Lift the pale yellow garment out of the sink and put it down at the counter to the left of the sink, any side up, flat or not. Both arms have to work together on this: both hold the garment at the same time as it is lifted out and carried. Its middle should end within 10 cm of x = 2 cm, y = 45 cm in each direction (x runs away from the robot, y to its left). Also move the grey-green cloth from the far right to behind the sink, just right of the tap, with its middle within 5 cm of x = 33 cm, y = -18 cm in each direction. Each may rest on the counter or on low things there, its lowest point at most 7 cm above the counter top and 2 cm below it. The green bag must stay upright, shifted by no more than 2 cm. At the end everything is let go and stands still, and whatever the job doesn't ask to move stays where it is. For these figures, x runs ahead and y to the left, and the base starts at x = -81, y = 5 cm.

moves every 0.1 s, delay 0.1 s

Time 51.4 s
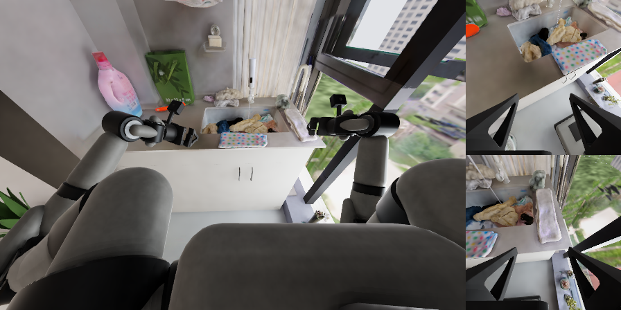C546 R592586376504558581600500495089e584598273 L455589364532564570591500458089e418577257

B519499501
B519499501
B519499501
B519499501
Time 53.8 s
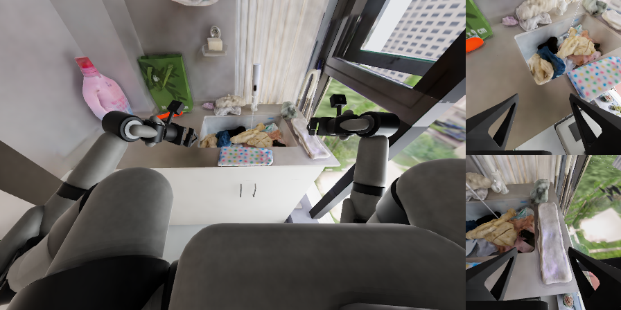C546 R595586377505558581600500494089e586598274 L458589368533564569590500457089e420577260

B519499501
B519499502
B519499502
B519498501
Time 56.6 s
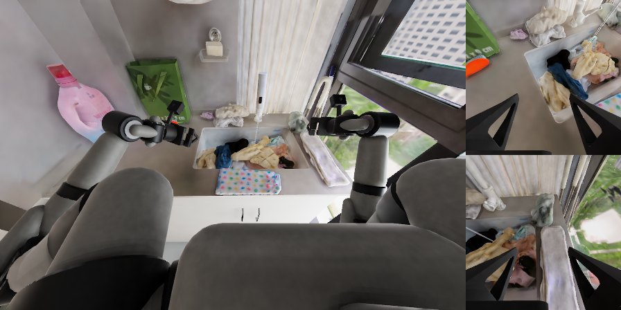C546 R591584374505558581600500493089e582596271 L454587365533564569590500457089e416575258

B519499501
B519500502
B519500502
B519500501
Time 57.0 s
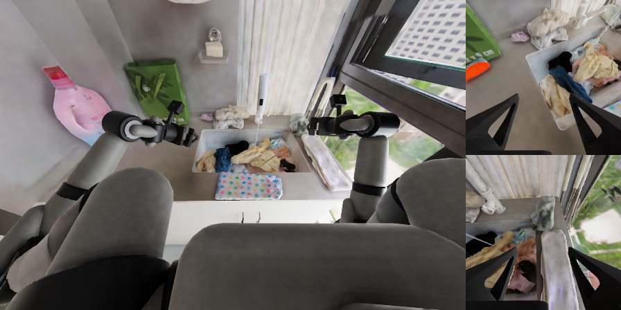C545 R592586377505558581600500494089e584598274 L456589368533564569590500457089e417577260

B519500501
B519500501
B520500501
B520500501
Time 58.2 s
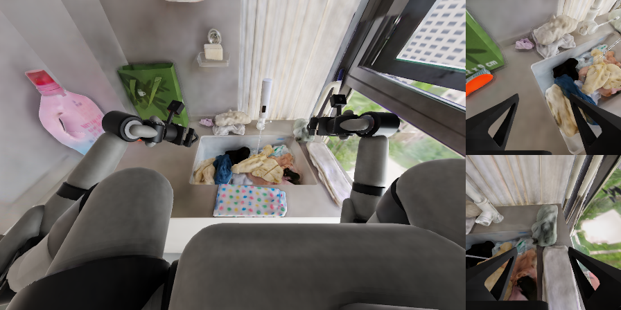C546 R594587375504558581600500494089e586598272 L458590365533564570591500458089e420577257

B509501501
hold
hold
hold
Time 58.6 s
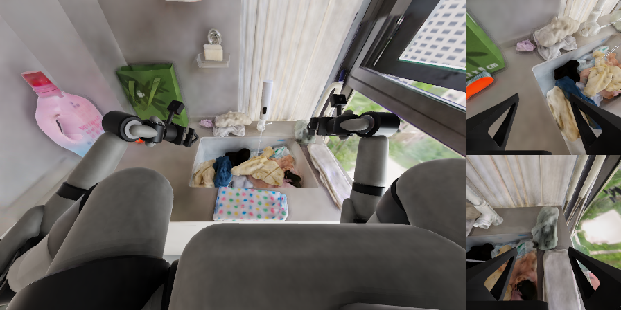C545 R590581373503558581600500496089e584593270 L454584361532564570591500459089e418572253

hold
R502504514498501500500 L512502494498505501500
R505509527495503500500 L523505489496509503500
R508510534494504500500 L529506486496511504500
R507501523498504499500 L519501491498508503500
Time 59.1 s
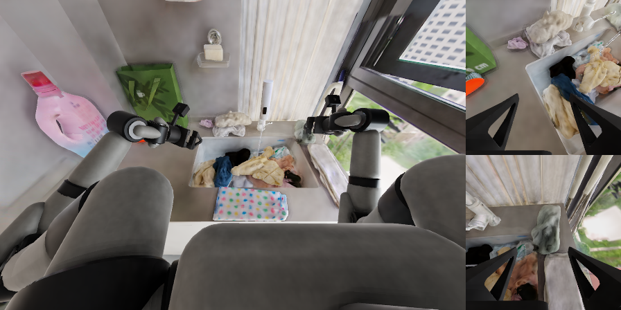C545 R590585380503562578600501495089e584590275 L460586359536567565588499452089e417570254

R507501523497504499500e491487520 L518502491497508503500
R508507529495504500500e489483526 L524504489496509504500
R504512535494503502500 L530505485495511504500
R503502523498502500500 L518501491498507503500e494482507
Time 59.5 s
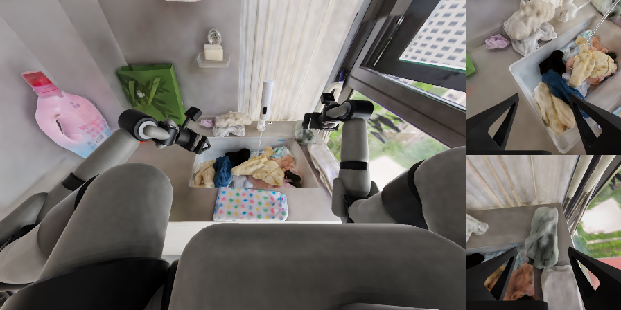C545 R593589391507568573599500490089e581584284 L469589354541572556581499442089e416566256

R503500520498502500500 L515500493499506503500e494481506
R504502521497502500500 L516501493498507503500
R504506521496502500500 L517500493498507503500
R502500518498502500500e490483516 L513498495499505503500
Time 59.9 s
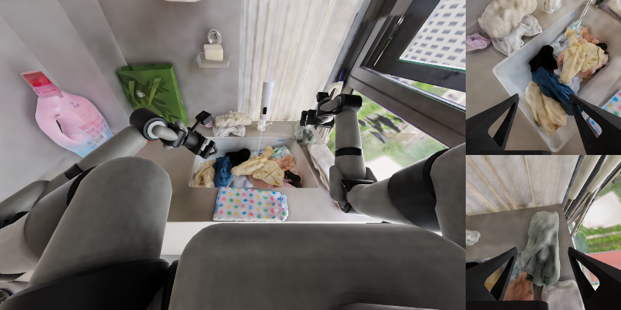C545 R595592399509571570599500487089e579577291 L476591351544575549575499434089e414560259

R502500515e489486513 L511499495499504502500
R499501511499501501500 L510499496499504501500
R502502508 L510498496499504500500e498489504
R504500508499501500500 L508498496e498488504
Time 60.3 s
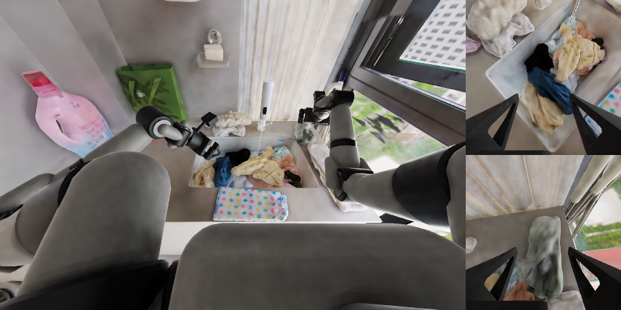C545 R595593404510573568599500486089e577572296 L480592349544578545571500430089e415558261

R503500508 L506498498500502501500
R502500508499501500500 L504499499
R502500507 L505499499500502502500
R501500505 L504499499e499491503
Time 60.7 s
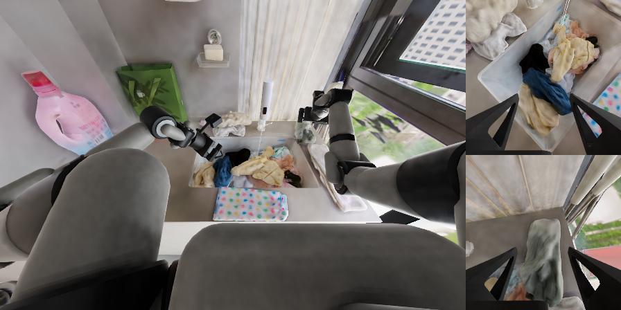C545 R595594407510574566599500485089e576568298 L483592348546578542569499427089e414555262

R501499503 L502498500e499491502
L498497502
L498498502
L499498502
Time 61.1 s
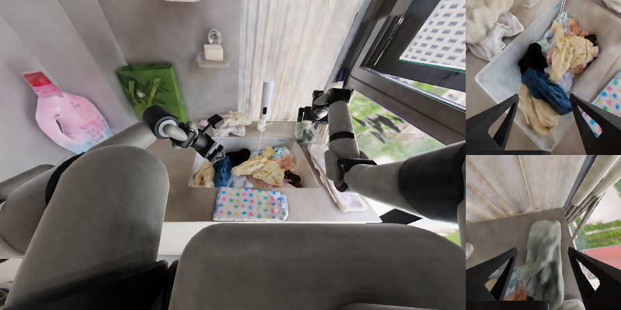C545 R596594408510574566599500484089e576567299 L484593347546579541567499426089e414554263

L499497502
L499498501
hold
hold
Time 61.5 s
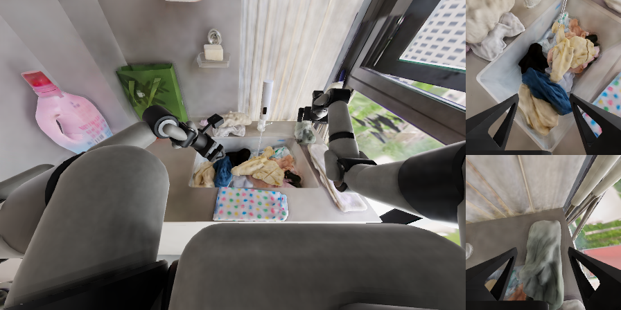C545 R596594408510574566599500484089e576567299 L484592347545579542568500426089e414554263

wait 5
R502509504500501500500
R503519508
R502516505
R500513503
R500514504
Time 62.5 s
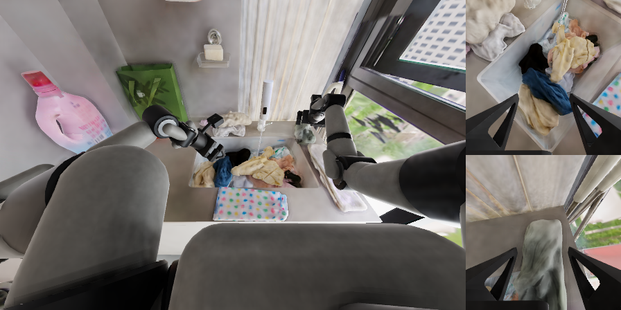C545 R597599410511574566599500483089e575566300 L484592348545579542568500427089e414553263

R500512503
R499511501
R499507501
R498507501
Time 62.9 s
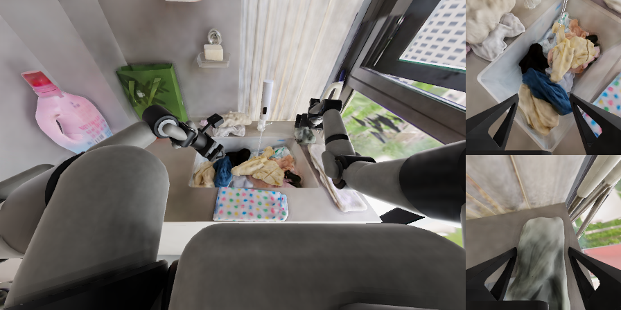C545 R597604411511574566599500483089e575565300 L484592348545579542568500427089e414553263

R499508501e494499502
R499507500e494499502
R498505500
R499506500
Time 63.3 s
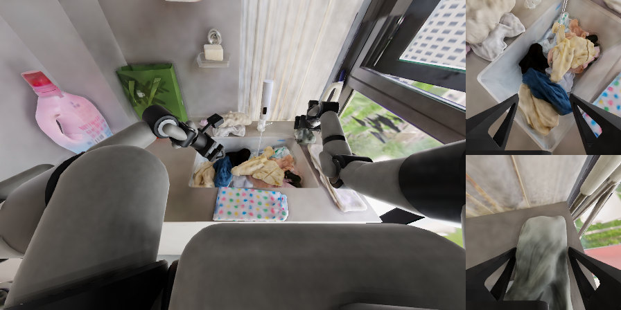C545 R597607412511574567599500483089e573565301 L484592348545579542568500427089e414553263

R500507499
R500504499499501500460
R500501500499501500460
R500503499499501500460
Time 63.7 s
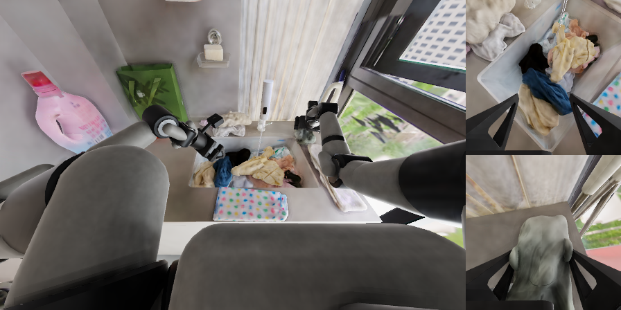C545 R597608413511573567599500483084e573565301 L484592348545579542568500427089e414553263

R500504498499500500460
R500504498499500500460
R501504497
R501504497
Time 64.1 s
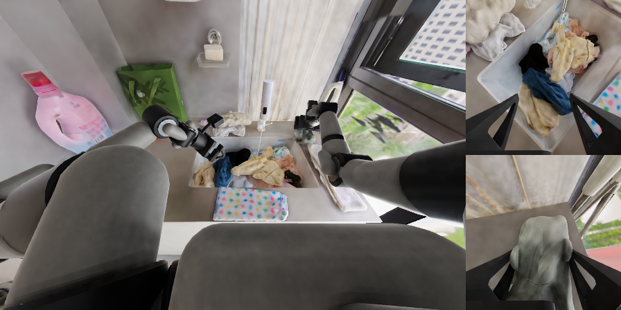C545 R597607413511573567599500483083e573564301 L484592348545579542568500427089e414553263

R501503498
R500503498
R500503498
R500502498
R500502498
R500502499
R500502499
R499502499
R500502499
R500502499
R500502499
R499502499
R500502499
R497487499
R494472500
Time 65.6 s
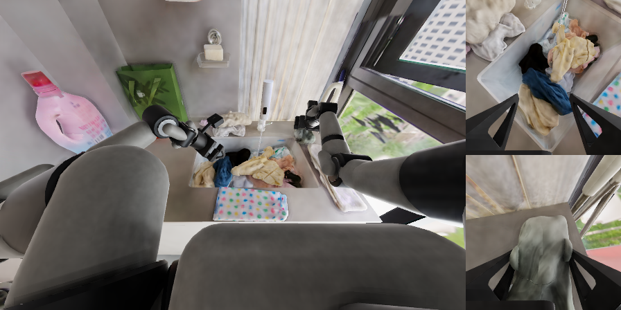C545 R597607413511574567599500483083e572565301 L484592348545579542568500427089e414553263

R489463504
R485456512504500499490
R473459519508499499490
R466462523510498499490
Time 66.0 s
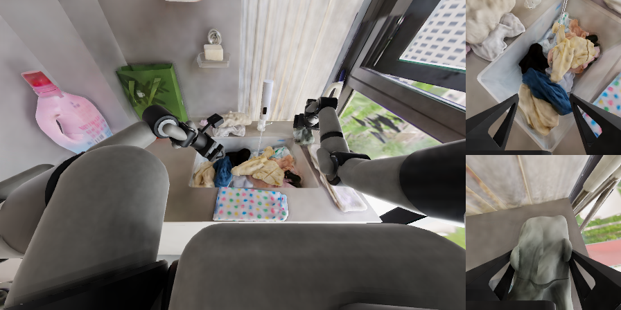C545 R593604411512577563598499482082e570564302 L484592348545579542568500427089e414553263

R461473522510498499490
R462480521510499499490
R475481516507499499490
R483488512505499499490
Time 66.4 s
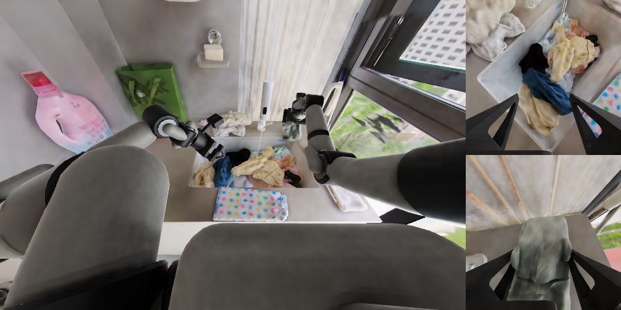C545 R580599417511571570599501483081e564564303 L484592348545579542568500427089e414553263

R488495511505500498490e483498502
R491491511505500498490e483497502
R487493510504499501490
R492494509504499501490
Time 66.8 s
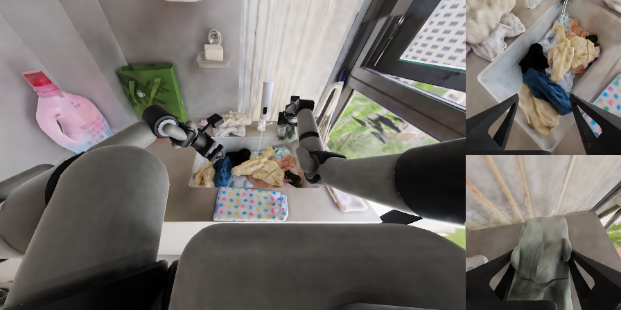C545 R575604419512570571599499484081e559565304 L484592348545579542568500427089e414553263

R498494508504500500490
R500492507504500499490
R499491506503500499490
R499492506
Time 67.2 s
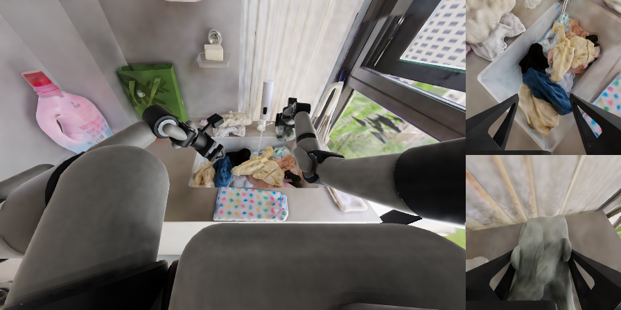C545 R573606420512568572599500484081e557565304 L484592348545579542568500427089e414553263

R498495505
R499497504e492495502
R500499503e492496502
R498501502
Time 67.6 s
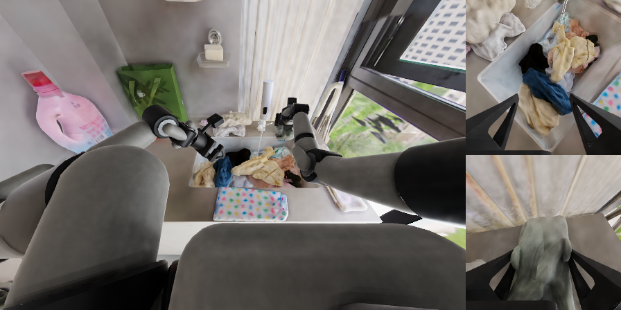C545 R573606421513566574599499483081e556564304 L484592348545579542568500427089e414553263

R498500501
hold
hold
hold
R499500500500499501514
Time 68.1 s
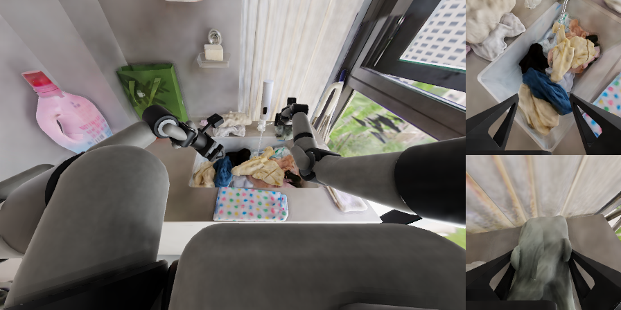C545 R573606422513566574599499483081e555564304 L484592348545579542568500427089e414553263

R499500500500499501511
R499500500500499501509
R501497501
R501497501
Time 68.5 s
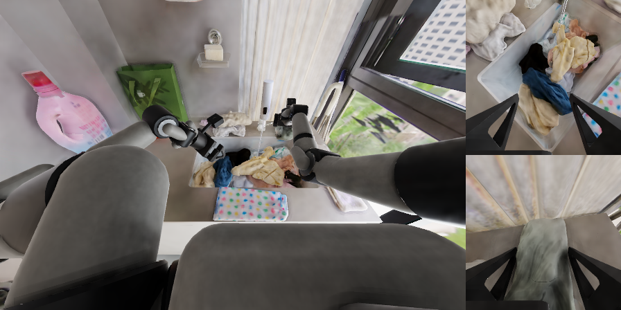C545 R572607421511566574599500485089e555564304 L484592348545579542568500427089e414553263

R501497501
R500497501
R500483501
R500468501
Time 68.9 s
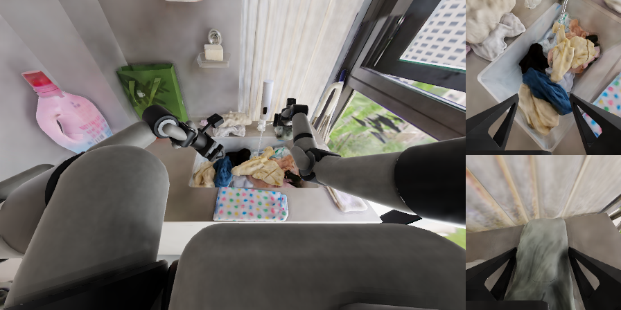C545 R572607421511567573599500485089e555564304 L484592348545579542568500427089e414553263

R501458500
R500453500503498498500
R500462488503492497500 Le497487500
R503473475502488495500 Le497485500
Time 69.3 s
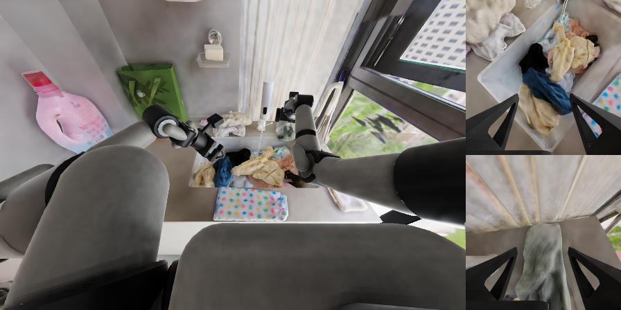C545 R572596418509568572599500488089e557567303 L484592347546579542568500426089e414553263

R509490465500487495500 L498498501
R509499463499487495500 L499498502
R507495471500489495500 L500499500
R503491473501488495500 Le498487500
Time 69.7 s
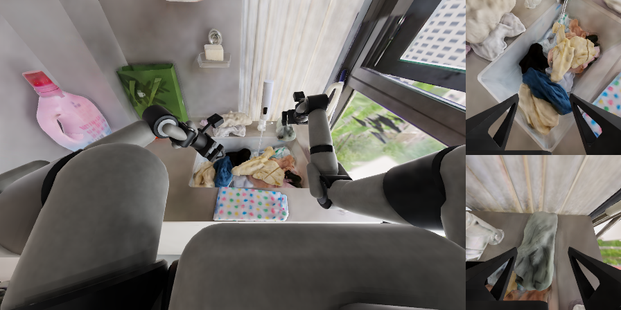C545 R575594405501569572600493505089e569579293 L484592348545579542568500427089e413550263

R501488470502486495500 Le498485500
R501488472502488495500 L499499501
R503495470500488495500
R498494467499485495500
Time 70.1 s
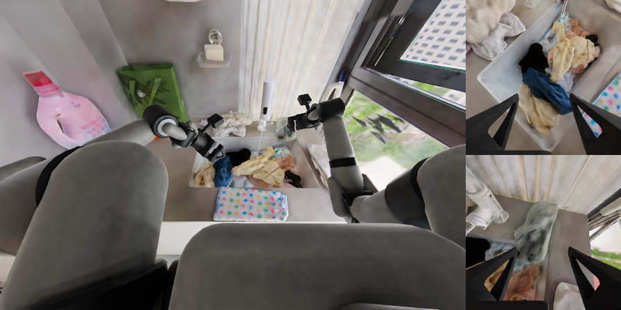C545 R577592393494569572597488521089e583582284 L484592347545579542568500427089e413548263

R499491472500487495500 Le499487501
R497493474500486495460 L504502500499502501500e501488504
R492496472500482495460 L504503499498504503500
R489498473500480493461 L509505499497506504500
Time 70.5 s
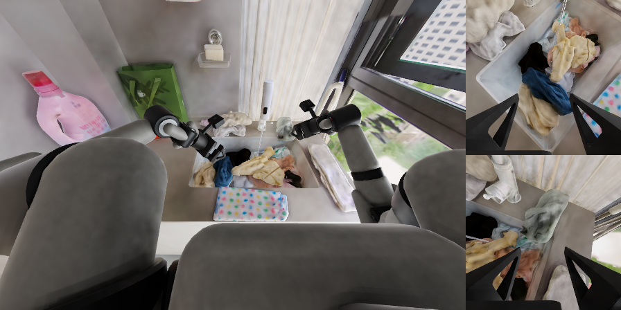C545 R576592381484572568590483539066e596581274 L484593348544580541567501426089e413546264

R486500476500481493481 L516509496496507504500
R483500477500480494500 L518509497496507504500
R482500477500480494500 L517508497496508503500e510496515
R484501477500481493500 L516508497496508504500e509493515
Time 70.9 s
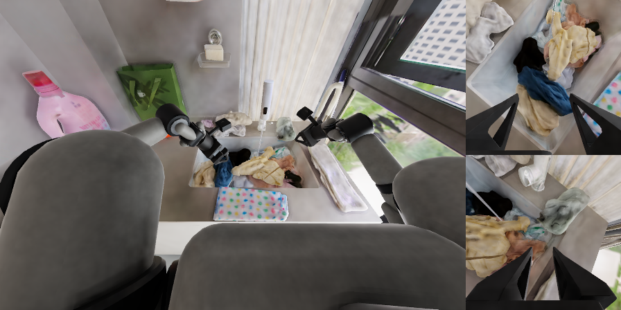C545 R573595371474575561576477561036e608576265 L488597347542585533561501420089e417548270

R482501476499480494500e523473485 L515506499497508504500
R482501476499480494500e523471486 L517506498497508504500
R484500477500480493500 L516509496496508505500
R482502476499480494500 L516509496496508505500
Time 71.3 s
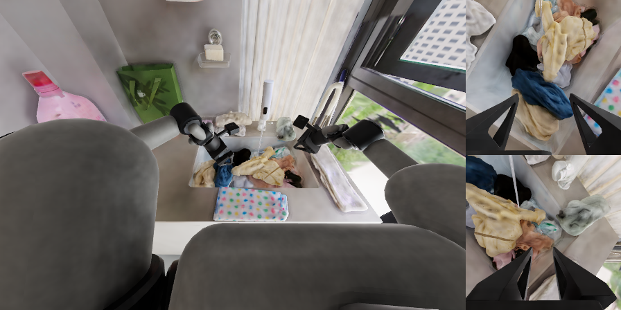C545 R569597362466578552556472578036e616568258 L493601347539589525552502415089e421547275

R482504474498480495500 L516508497496508504500
R481504476498480495500 L515508498497507504500
R481505479499480494500e511472498 L514509498497506503500
R481507483499480494500e509471504 L513509498498504502500
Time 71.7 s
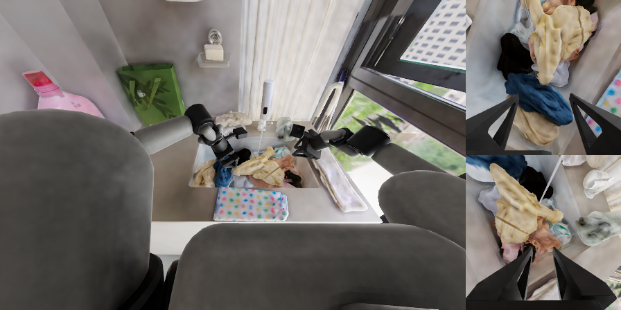C545 R564600353461582541531470590036e620561255 L498605346535592518545501411089e425547281

R482509486499480494500 L512510499
R483507491500481494500 L512511499
R487505495500482493500 L511512499e508501506
R485504495500481494500 L510513498e507501505
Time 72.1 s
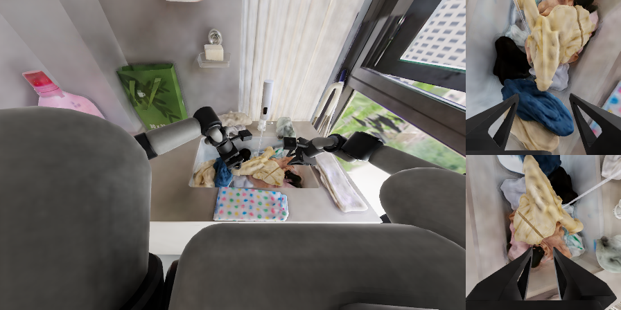C545 R558607347459587527504473596036e622554256 L502609347534592517543500410089e428548284

R486502497501483496500e498493510 L509510499
R488499498501488497500e498492509 L509505501
R491497499501490497500 L507505500
R491497500502491498500 L506506500
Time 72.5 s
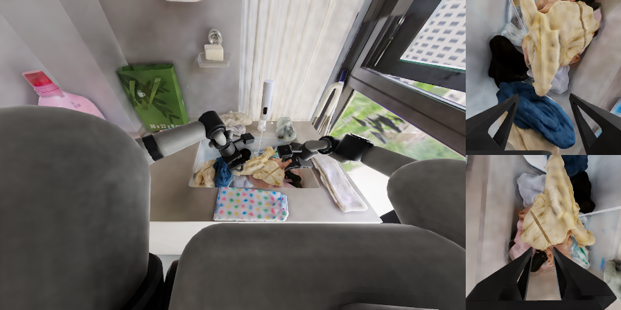C545 R554611344460590517486475596036e621553259 L504612347534593516543500410089e430550285

R490499498501492499500 L507507498
R490500497500491498500 L507507498
R492498499501493498500e499492507 L506505498
R492496500501493499500e499490507 L505505498
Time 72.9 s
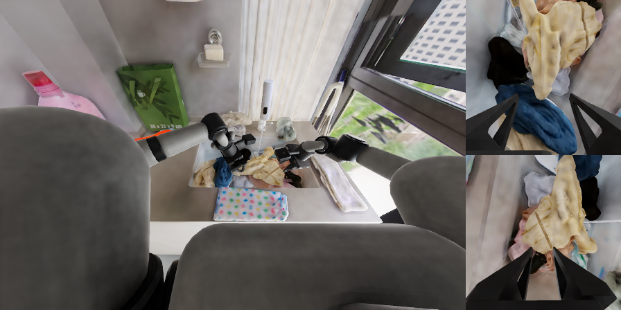C545 R552613343462592512474477594036e620554261 L506614348534593516543500410089e432551286

R492495501502493499500 L505505498
R496494503503496499500 L504505497
R494495499501497500500 L503503497
R494495499 L503502497
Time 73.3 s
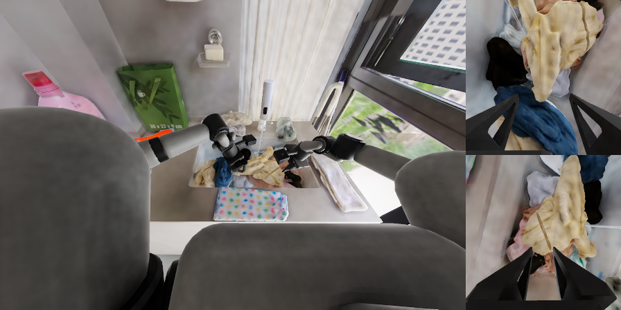C545 R552613343463592511469477592036e620553262 L506615348534593516543500410089e432552286

R494495499 L502502498
R495494500 L502502497
R496494500 L502501499
R496495500
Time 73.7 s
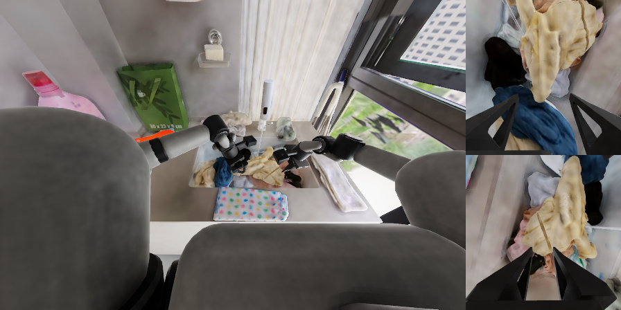C545 R551613343463592511468477592036e620553262 L507615348534593516543500409089e433552286

R497497500
R498498499
R498498499
R499498500
R499498500
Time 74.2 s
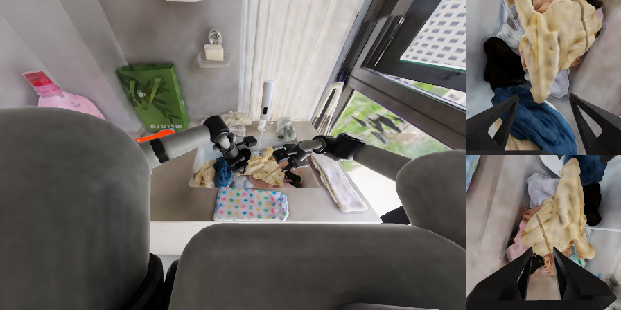C545 R551612343463592511467476592036e620553263 L507616348534593516542500409089e433552287

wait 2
R498506500 L502509501
R496514500 L504520502
R494518499 L505526501
R497518500 L505524500
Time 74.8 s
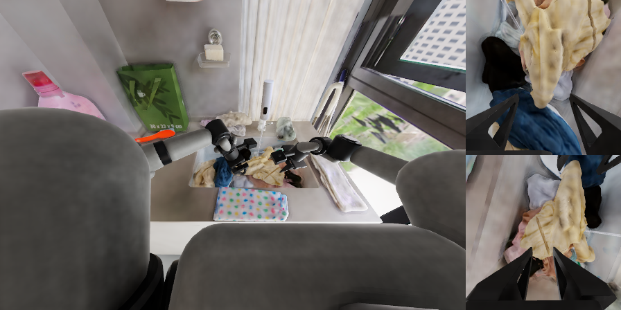C545 R549614343463592511466475591036e619554263 L507619349534593517542501409089e434553287

R499513500 L503513501
R500511502e499498502 L502510500
R500510503e499497503 L502511500
R502507503 L502510499
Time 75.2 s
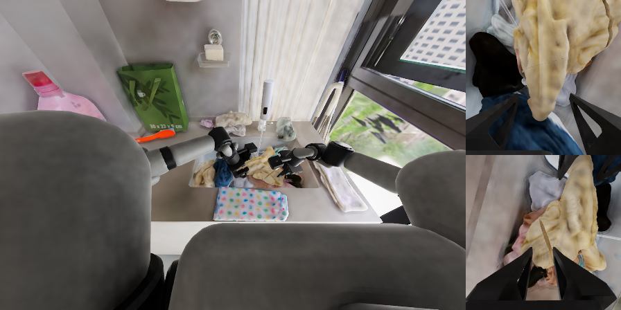C545 R548620342463592510466477591036e618557263 L509626350534593516542500409089e436557287

R502503506 L501508499
R502505504 L501506501
R502506504 L501508499
R502507503 L501508498
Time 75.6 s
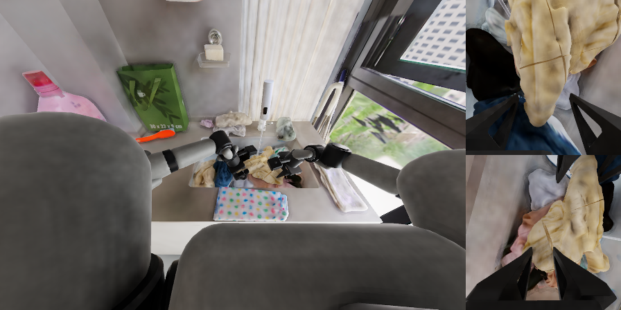C545 R547622342463592510466476591036e617558264 L509630350534593516542500409089e437559287

R502508502 L501507499
R502510501 L501507500
R502509501e499497502 L501505499
R503508500499501500465e500496501 L500503498499500500460
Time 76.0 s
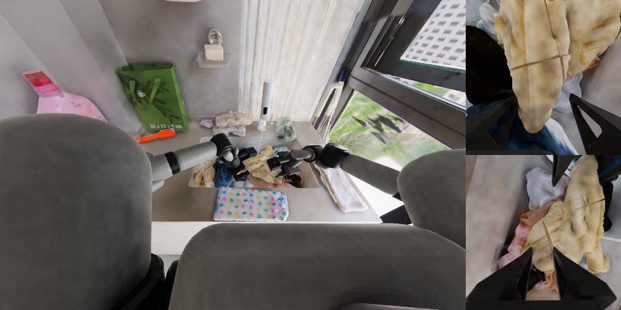C545 R547623343463592511466475591036e617559264 L510633350534592517542501409089e438560287

R504505499499501500465 L500502497499500500460
R503505499499501500473 L501501496499500499460
R502504499499501501474 L502501496499500499460
R502504499499502501487 L502501495498500499460
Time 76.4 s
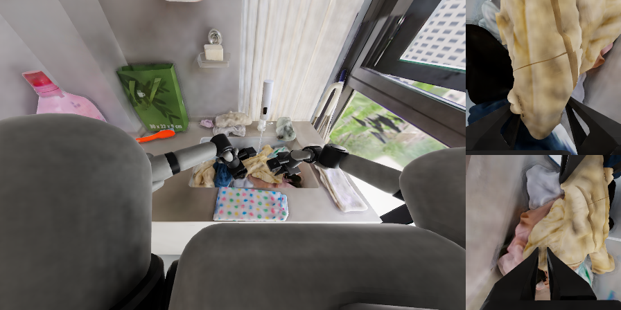C545 R547624343463592511465475590012e617558265 L509633351533593518543502410069e438560287

R503503500500502501492 L502502495498500499460
R502502500500501500492 L502501495
R501502500500501500492 L502501495
L501502495
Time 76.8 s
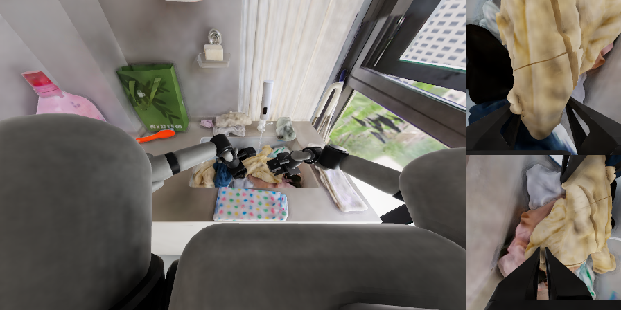C545 R547625343463592511466475591010e617558265 L509633351533593518543502410069e438560287

R501502499 L501501496
R501502499 L501501496
L501501496
L501501496
L501501496
